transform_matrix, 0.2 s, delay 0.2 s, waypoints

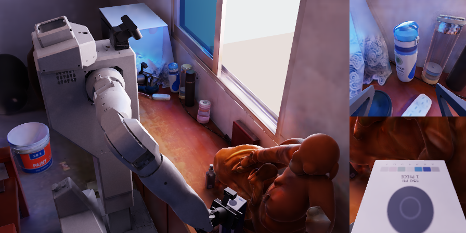R 341 -612 187, 80 36 -48, 41 -91 0, 68. L 435 576 155, 95 24 -18, 26 -96 6, 89. Camera -228 -1433 1293, 31 77 -56, 93 -37 0
right matrix: 0.438 0.411 0.800 0.341 0.197 -0.912 0.360 -0.612 0.877 0.000 -0.480 0.187; gripper: 0.068
left matrix: 0.159 0.256 0.953 0.435 0.107 -0.964 0.241 0.576 0.981 0.064 -0.181 0.155; gripper: 0.089

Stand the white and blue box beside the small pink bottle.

right matrix: 0.438 0.407 0.802 0.336 0.192 -0.913 0.359 -0.613 0.878 -0.003 -0.478 0.216; gripper: 0.028
left matrix: 0.161 0.258 0.953 0.435 0.108 -0.964 0.243 0.576 0.981 0.064 -0.183 0.155; gripper: 0.090
